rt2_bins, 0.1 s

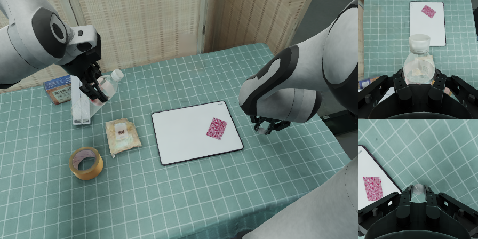R 358 -409 67, 0 1 -100, -62 -78 -1, 27. L 531 79 226, -6 -33 -94, -100 8 3, 62. Camera -8 4 803, 54 -16 -83, -28 -96 1

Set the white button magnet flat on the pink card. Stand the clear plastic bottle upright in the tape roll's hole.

0 133 138 128 128 128 128 255 121 135 128 114 128 128 189
